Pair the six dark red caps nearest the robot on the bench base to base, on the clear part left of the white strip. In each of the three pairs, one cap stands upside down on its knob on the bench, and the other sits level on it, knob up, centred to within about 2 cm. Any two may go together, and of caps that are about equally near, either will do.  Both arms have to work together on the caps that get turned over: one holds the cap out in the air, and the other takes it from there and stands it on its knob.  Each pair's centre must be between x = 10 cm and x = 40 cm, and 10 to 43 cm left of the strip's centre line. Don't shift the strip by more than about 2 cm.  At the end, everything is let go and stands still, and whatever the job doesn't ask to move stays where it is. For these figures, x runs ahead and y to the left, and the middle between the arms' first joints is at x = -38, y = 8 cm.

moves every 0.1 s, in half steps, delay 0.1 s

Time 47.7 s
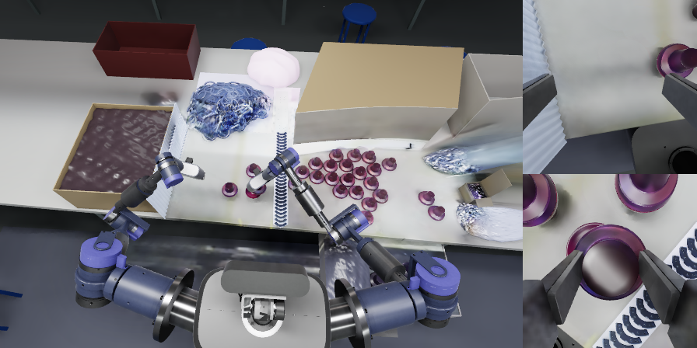C561 R495801404480594528581500559043e572765332 L425779403509594533596500474089e360762348

R480542495
R492532498
R498520500
R500508500e506496508
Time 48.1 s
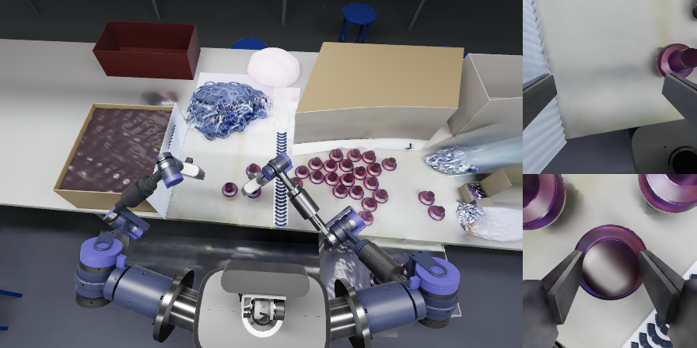C561 R490808403480594528581500559043e569766330 L425779403509594533596500474089e360762348

Re507496510
hold
hold
hold
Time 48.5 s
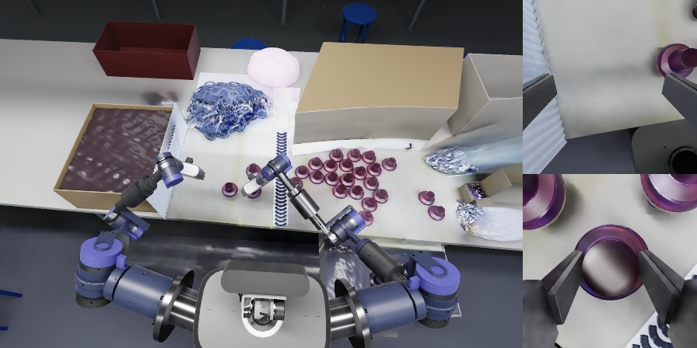C561 R490809403480594528581500559043e570766330 L425779403509594533596500474089e360762348

R500500500498500500540
R500498500498500500540
R502484498500500500531
R506470496500500500509
